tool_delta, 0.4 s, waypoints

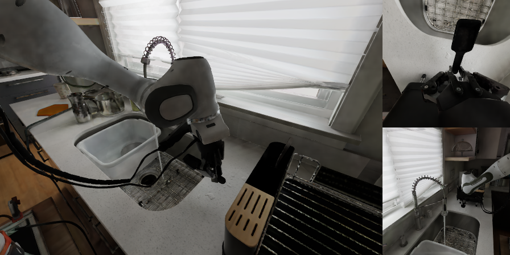R 71 394 359, 22 97 -9, 51 -3 86, 23. Camera 479, -1 52 85, 100 2 0

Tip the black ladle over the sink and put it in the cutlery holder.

R544459453503496500477
